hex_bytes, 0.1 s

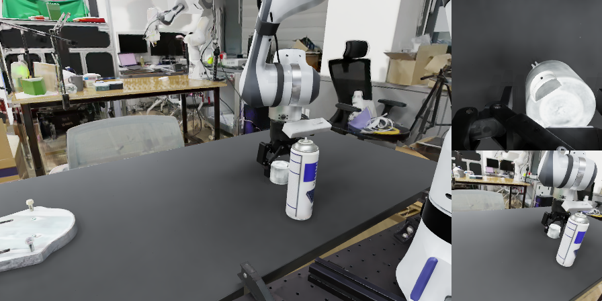R 159 365 780, 0 100 0, -88 -1 -47, 88. Camera 383, 0 35 94, 100 0 0

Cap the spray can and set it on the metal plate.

800800800800800800004
